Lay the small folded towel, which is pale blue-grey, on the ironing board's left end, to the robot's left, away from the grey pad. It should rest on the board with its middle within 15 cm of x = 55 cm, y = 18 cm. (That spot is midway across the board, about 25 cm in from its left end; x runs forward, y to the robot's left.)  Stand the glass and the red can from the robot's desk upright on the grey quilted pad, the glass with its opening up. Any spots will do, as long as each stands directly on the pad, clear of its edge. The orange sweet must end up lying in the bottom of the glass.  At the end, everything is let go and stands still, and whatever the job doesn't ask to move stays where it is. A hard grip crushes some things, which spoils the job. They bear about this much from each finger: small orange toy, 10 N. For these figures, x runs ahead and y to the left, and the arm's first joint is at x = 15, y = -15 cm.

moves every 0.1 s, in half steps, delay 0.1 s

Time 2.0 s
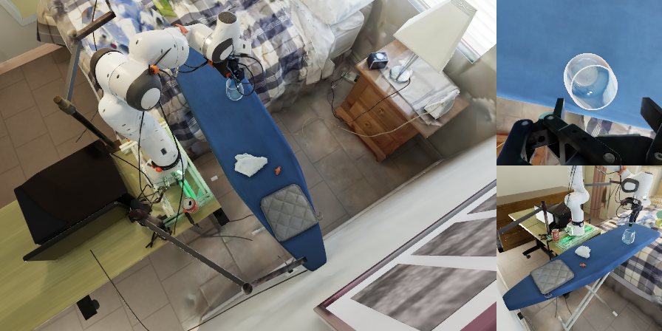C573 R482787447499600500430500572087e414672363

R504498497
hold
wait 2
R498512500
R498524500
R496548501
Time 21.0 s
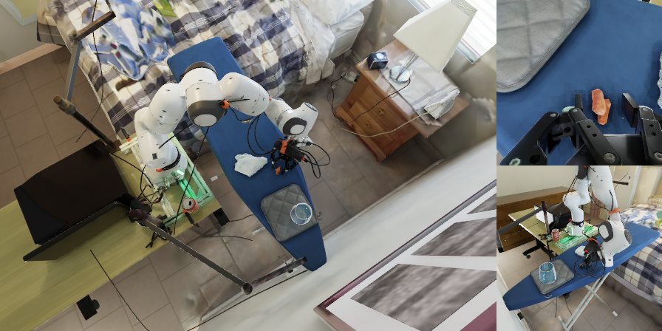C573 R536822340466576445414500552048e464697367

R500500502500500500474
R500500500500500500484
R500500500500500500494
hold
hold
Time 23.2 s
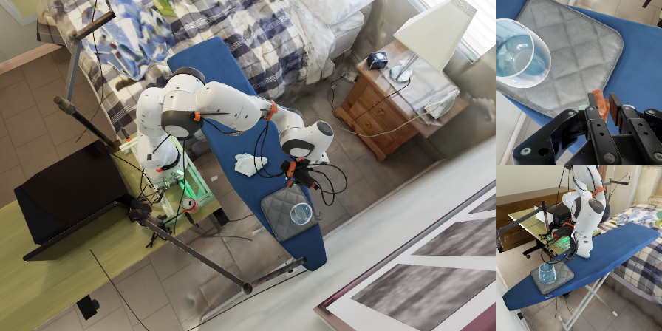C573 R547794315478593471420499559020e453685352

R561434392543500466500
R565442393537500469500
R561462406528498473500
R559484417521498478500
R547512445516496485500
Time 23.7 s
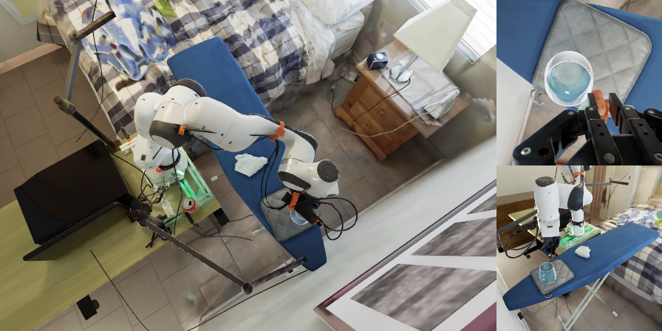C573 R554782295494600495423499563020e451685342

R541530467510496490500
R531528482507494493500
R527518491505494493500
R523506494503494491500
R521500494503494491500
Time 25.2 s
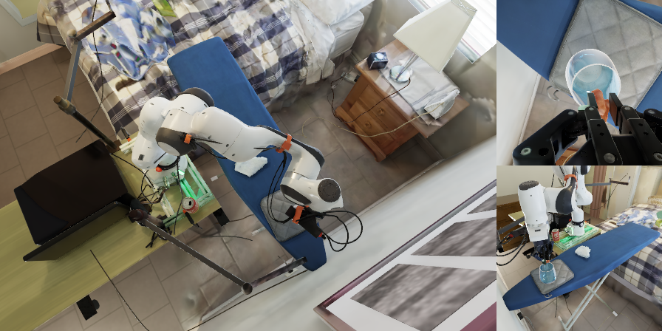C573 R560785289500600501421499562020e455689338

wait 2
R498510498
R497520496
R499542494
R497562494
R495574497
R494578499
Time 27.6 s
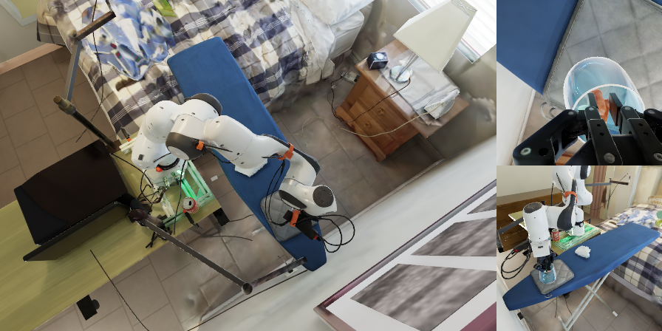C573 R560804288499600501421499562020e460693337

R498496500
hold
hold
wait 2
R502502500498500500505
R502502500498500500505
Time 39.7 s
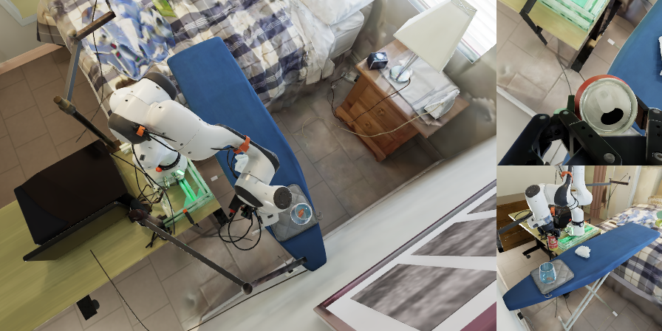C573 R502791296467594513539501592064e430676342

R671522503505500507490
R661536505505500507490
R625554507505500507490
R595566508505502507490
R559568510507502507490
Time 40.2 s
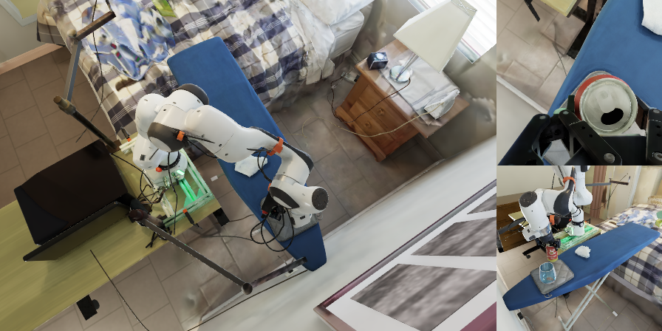C573 R528793295467593512538502592064e451686340

R535560512507502507490
R521550515507502505490
R517542515509502503490
R515532518508502501490
R515524516508502499490
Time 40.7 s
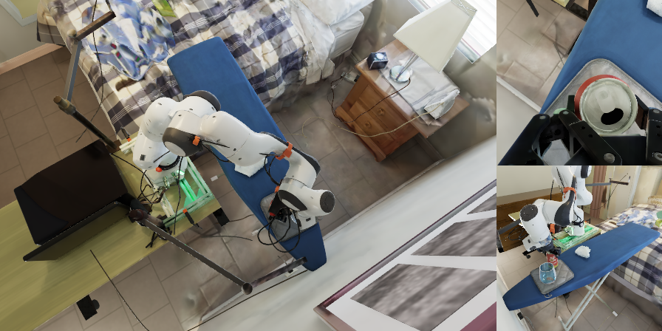C573 R532800294464592512538503592064e459692339

R515520516508502499490
R515520516508502499490
R515520516506500499490
R515520516506500499490
R515518514
R512514508
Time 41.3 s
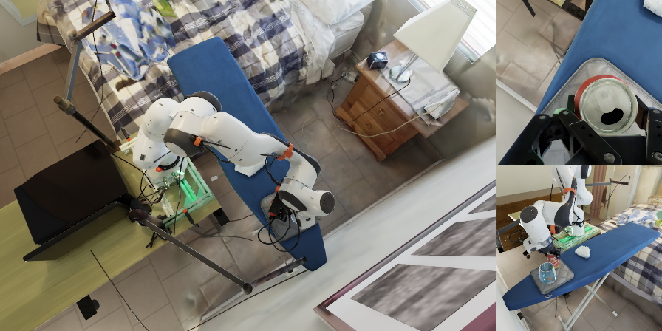C573 R533802295464592514539502592064e460692338

R507512507
R503512506
R501510504
R501510504
R501510504
R501510504502500502523
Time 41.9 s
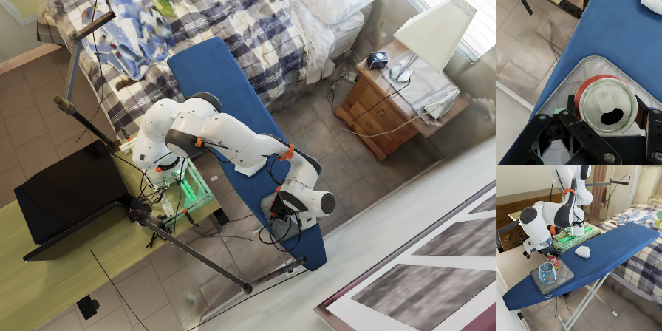C573 R534802296464592515539501592064e461693338

R501508504502500502523
R501508504502498502523
R498506502500498502516
R498500498500498500507
R497494496
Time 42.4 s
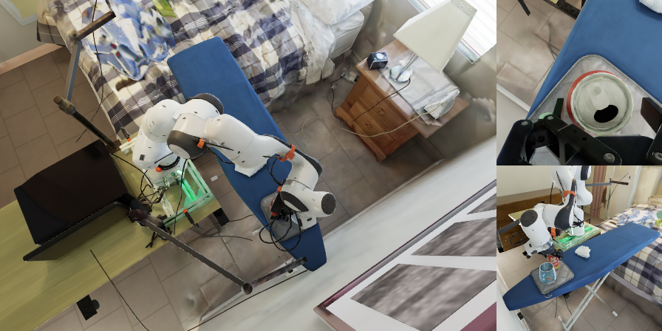C573 R534804297464592516540500592087e462694338

R497490496
R495492497
R494492499
R494494499
R494494501
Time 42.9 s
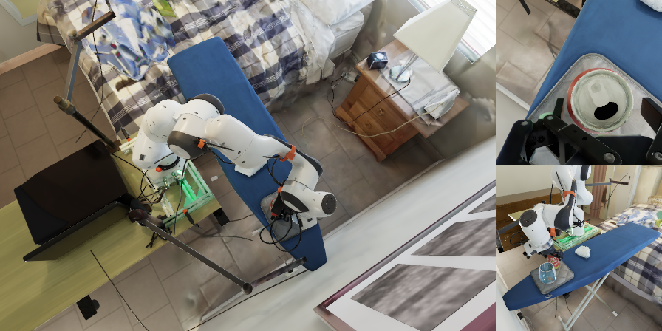C573 R535804296464592515539500592087e462694338

R494494501
R494484501
R492474503
R492448503500498500500
R491426506498494500500
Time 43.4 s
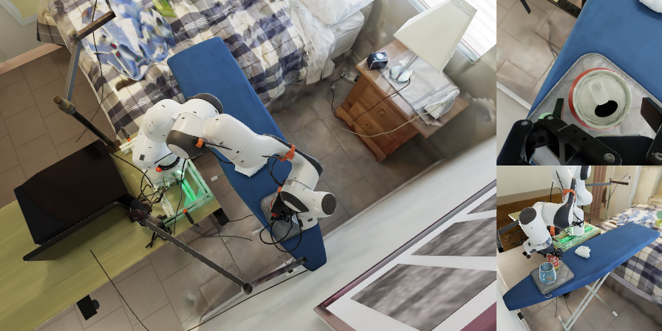C573 R535802296465592515539499592087e460693338

R489408516497486496500
R484400525495480493500
R476418547492476491500
R464440565492474491500
R450476590492468487500
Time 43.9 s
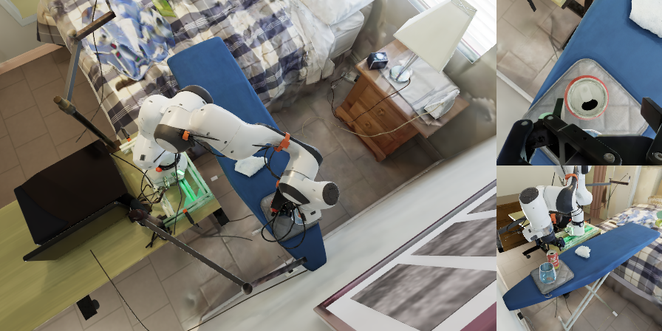C573 R534786300469594512531498595087e452686341

R447504603493462481500
R441534618492452475500
R435550627493446471500
R430562634497444468500
R426566635499442468500
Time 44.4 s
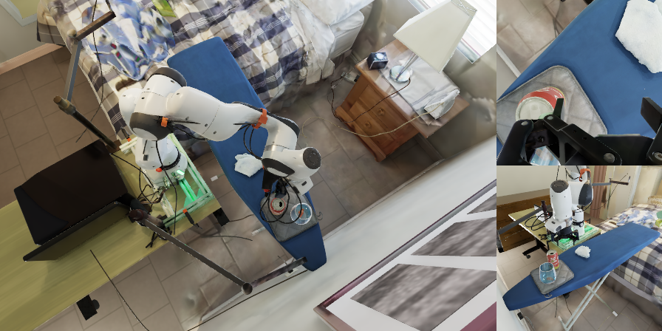C573 R528787319478598503505499600087e436677347

R427566628500446467500
R430564622501450469500
R439554606502460475500
R449546590501468480500
R464532565499478484500
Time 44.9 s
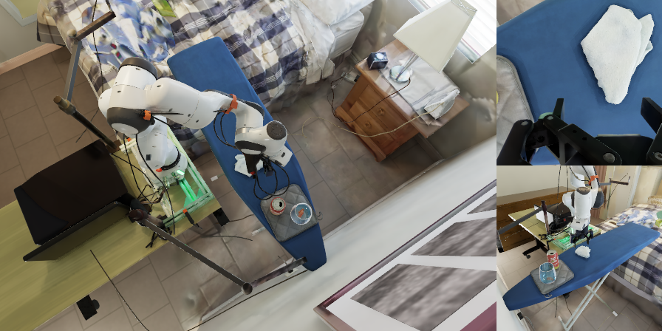C573 R517800343494600500475498597087e420672350

R477522545500484488500
R488510524499490492500
R495502509499494494500
R503498504499496494500
R504498501499498494500
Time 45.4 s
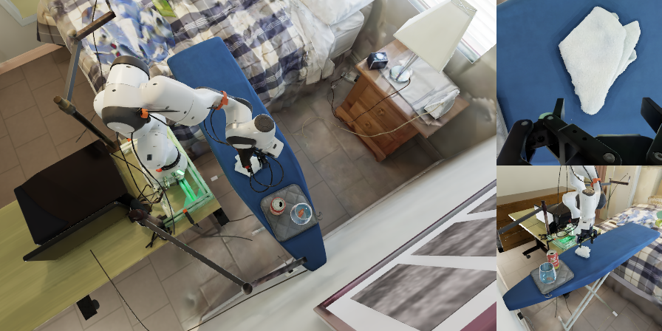C573 R513804351498600501468499595087e416672350

R504498501
hold
hold
R504506499
R508516499
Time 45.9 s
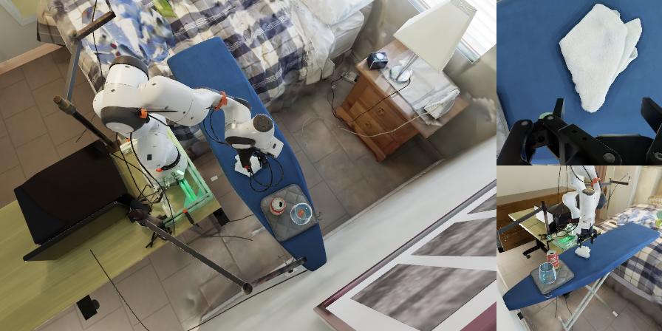C573 R513803351500600501467499595087e416672350

R516534497
R522552496498498500500
R522574496
R518590497499496504500
R512592498
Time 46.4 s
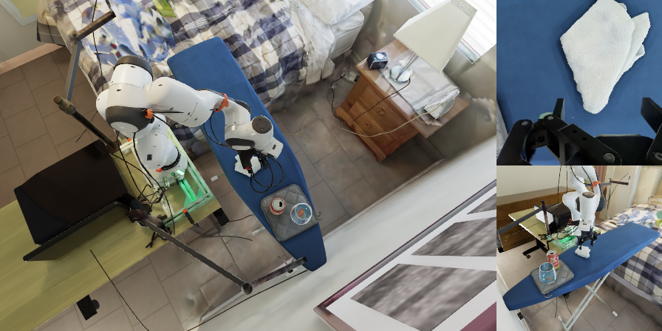C573 R515808351502600500466501594087e420672351

R510588498
R508570499
R508556501
R508536501
R509522503
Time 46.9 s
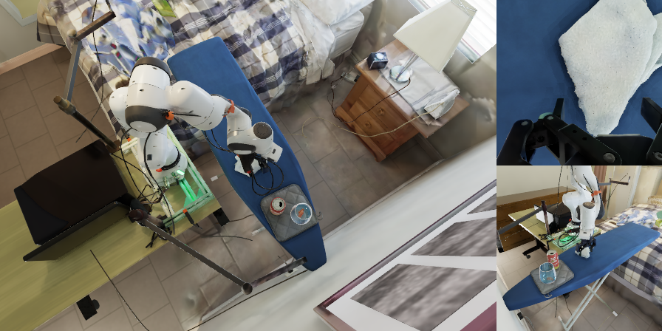C573 R515821350501600499464501593087e430675352

R509514503
R509510503
R509510503
R509510503
R508510501
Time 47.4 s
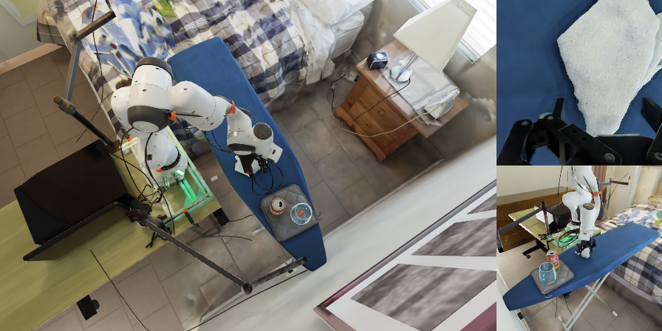C573 R515822350500600499464501593087e432675352

R510508500
R508506499
R506504499
hold
hold
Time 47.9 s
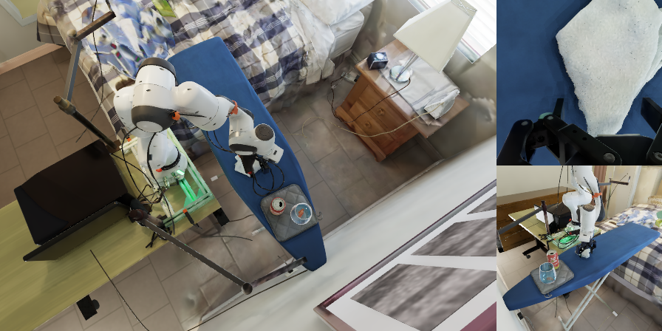C573 R516823351500600500465500594087e434676353

hold
hold
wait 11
R498496500500500500460
R498498500500500500460
R496498499500500500460
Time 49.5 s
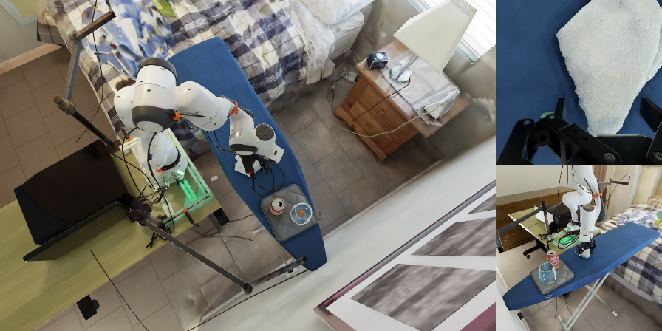C573 R516823351500600500465500594080e434676353

R496500499500500500460
R496500499500500500460
R496500499500500500460
R496502499500500500460
R496506499500500502460
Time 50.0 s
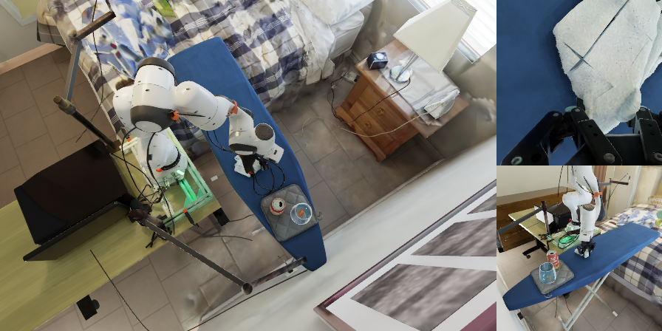C573 R516822351500600500465500594044e433676353

R500504498500500500460
R500502500500500500460
R502502500
R502502500
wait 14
R502488500
R502474500
R500440500
R500408500
R491380510500492500490
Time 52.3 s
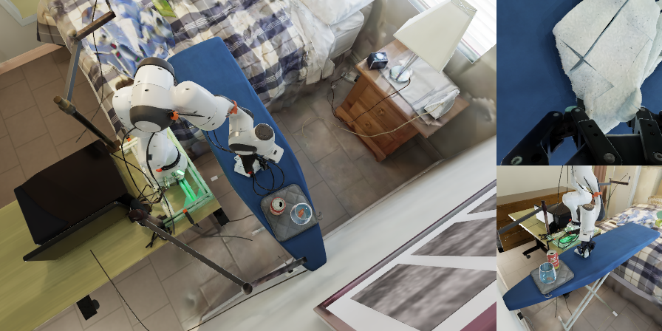C573 R516821351500600500465500594044e431675352

R483364519500486500490
R466370540498480500490
R452380561498476500490
R434404590496468501490
R417424610496464501490
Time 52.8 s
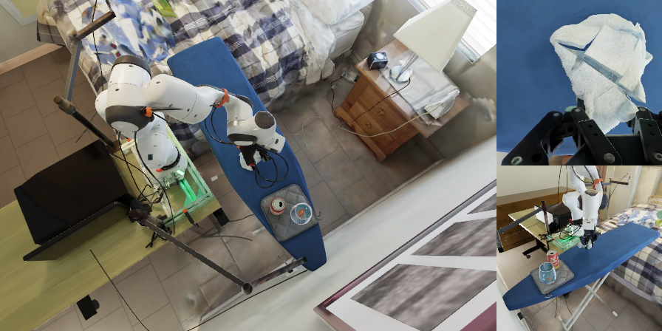C573 R515802357501600502457498590044e416672351

R404448626494458501490
R397462633494452501490
R395474636496448499490
R395482636498446498490
R395486636498444500490
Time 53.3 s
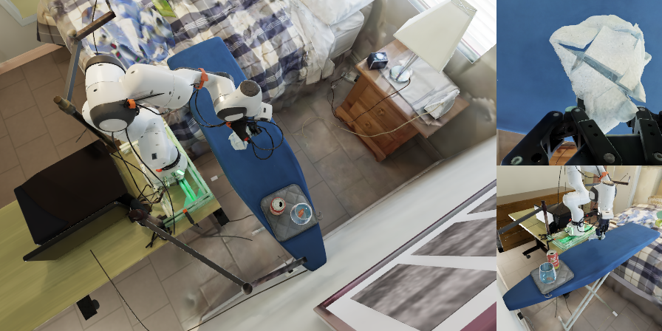C573 R501796383500600501433499574044e403671351

R399488635498444500490
R402488637498442500490
R404490636498442500490
R406490638500440500490
R410492639500440500490
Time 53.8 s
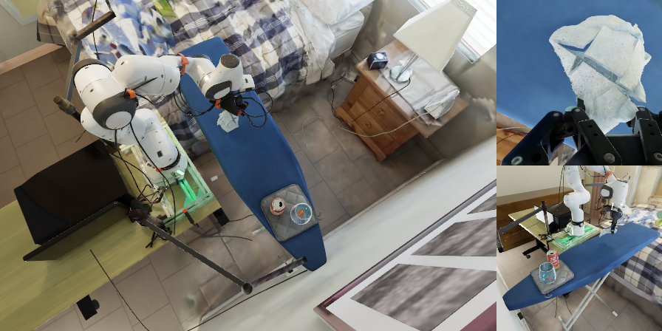C573 R483796411500600501410500544044e400672351

R419496644500442500490
R424500649500444498490
R431514654500446500490
R434526658498448500490
R440540660498452500490
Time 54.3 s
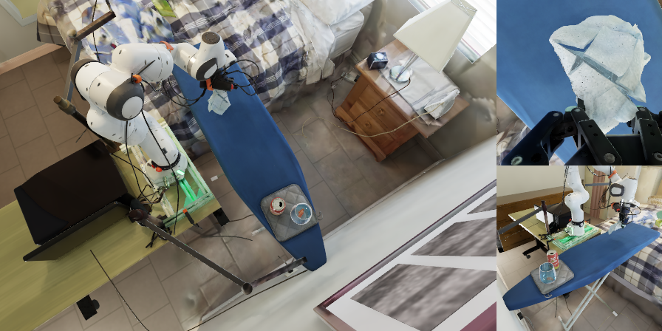C573 R466797437501600501400500508044e404672356

R447550661498454500490
R454564660498458500490
R458574657498460500490
R464582654498470498490
R467586652498482498490
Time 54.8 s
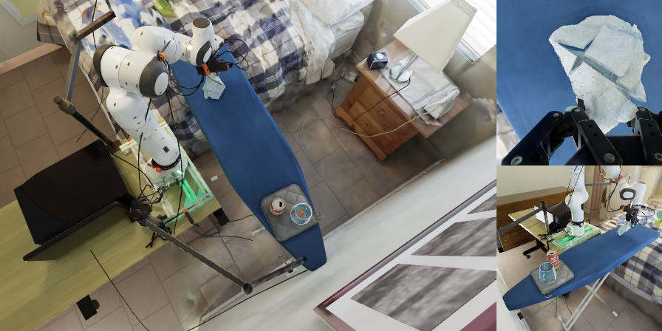C573 R454807464499600501402500479044e417675373

R474578634498492498490
R480570617
R489550591
R498534569501504496490
R506514546501506494490
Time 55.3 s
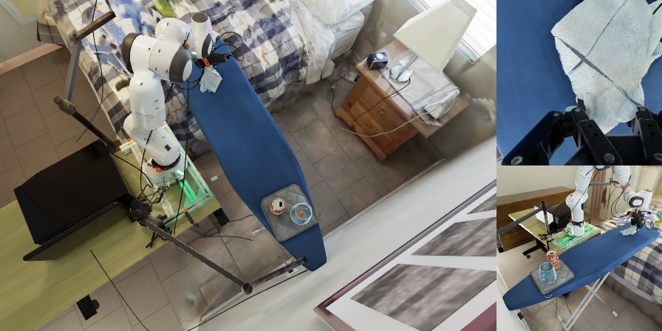C573 R447822483497600500404497471044e429684391

R509500529501506492490
R509492517501504492490
R508494511499504492490
R506494509499504492490
R508494509499504492490
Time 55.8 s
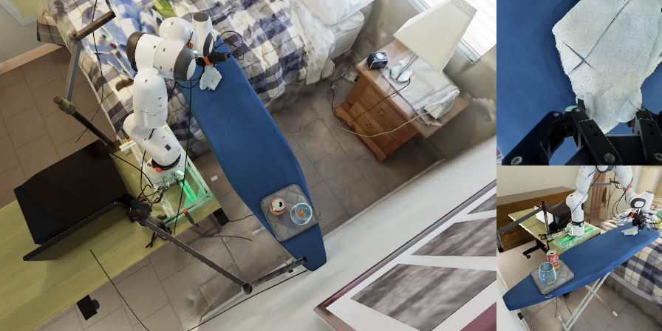C573 R447823487497600501404497472044e431687394

R505494507499504494490
R503494504
R502496500
R502498498
R501498496
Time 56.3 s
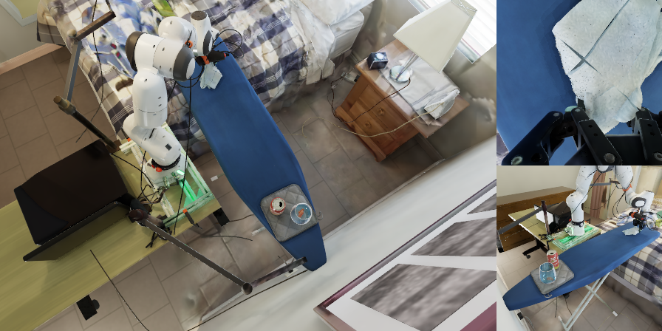C573 R448823489500600501404500473044e431687395

R499498496
R499498496
hold
hold
R498498498500500500535
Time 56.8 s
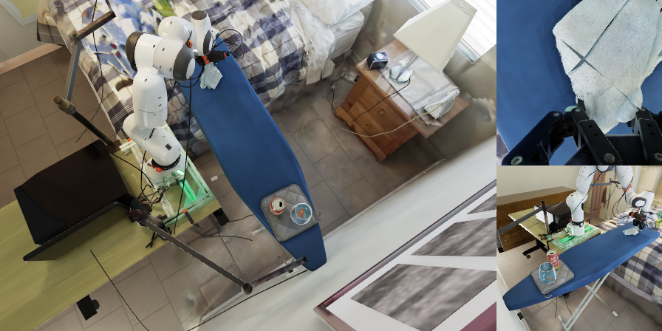C573 R448823488500600500404500474044e431687395

R498498498500500500535
R498498498500500500535
R500498498500500500527
R500498498500500500518
R500498498500500500509
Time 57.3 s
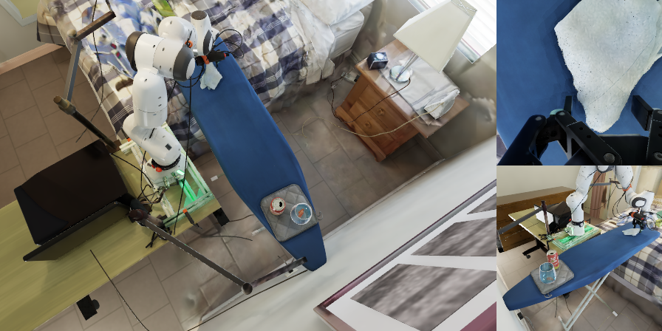C573 R448823488500600500404500473074e431687395

hold
hold
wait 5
R500490500
R500480500
R500460500
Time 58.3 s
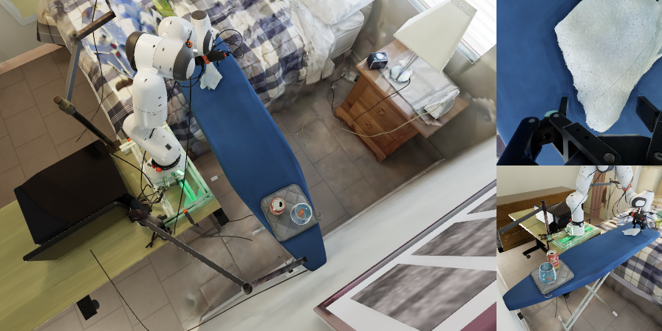C573 R448822488500600500404500473079e430687394

R498442500
R496422501
R496406499
R496408499
R497414496
